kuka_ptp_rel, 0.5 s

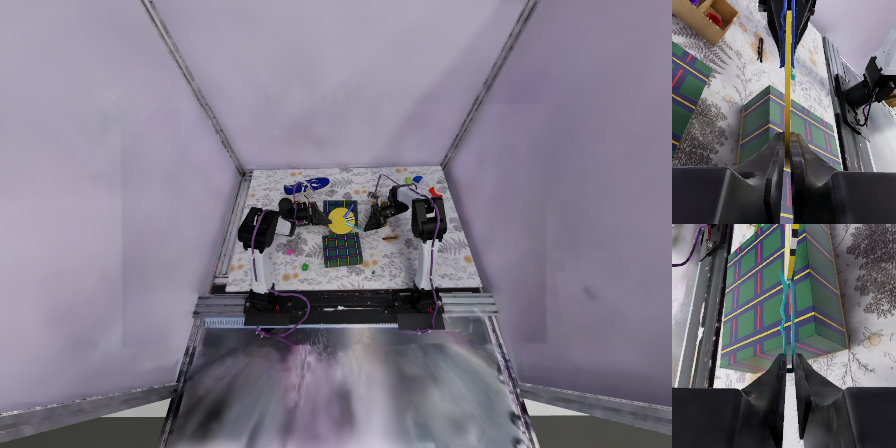R joints 8 130 92 -81 -74 -77, 314 -108 90, -26 94 -24, 76 4 -65, 7. L joints -12 121 50 75 76 -50, 338 57 119, 3 -100 2, -70 -1 71, 3. Camera -169 10 958, 50 2 -86, 0 -100 -2

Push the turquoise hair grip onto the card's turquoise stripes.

R: PTP_REL {A1 2.05, A2 -0.70, A3 1.28, A4 4.51, A5 -0.32, A6 8.91}
R: GRIP(0.0)
L: PTP_REL {A1 0.03, A2 0.05, A3 0.00, A4 -0.09, A5 0.59, A6 -0.11}
L: GRIP(0.0)
